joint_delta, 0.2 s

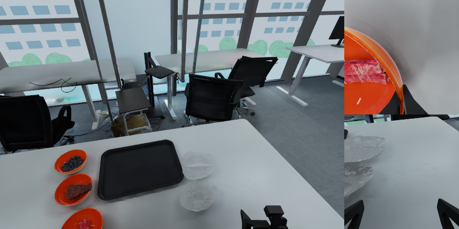R joints 31 -3 -2 126 -5 -27 0, 441 -235 138, 92 1 -38, 0 -100 -3, 89. L joints -31 48 0 -121 -44 37 60, 354 380 45, 33 8 -94, -91 -23 -34, 3. Torso joints -243. Base. Camera 154 58 774, 81 0 -58, 0 -100 0

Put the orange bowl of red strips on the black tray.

L497507511488504508521497 B500500500
